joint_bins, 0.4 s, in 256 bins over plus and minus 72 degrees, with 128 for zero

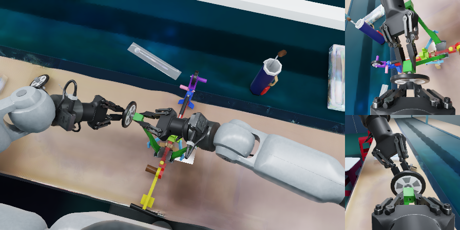R joints 12 40 -73 118 65 -12 -8, 353 128 217, 11 87 -47, 99 -13 -2, 22. L joints 42 -1 6 -131 -14 12 36, 358 171 216, 35 -56 -75, -87 10 -49, 16. Camera 136 -28 1060, 28 7 -96, 24 -97 0

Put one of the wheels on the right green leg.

128 128 128 128 128 128 128 41 128 126 128 127 129 131 129 0
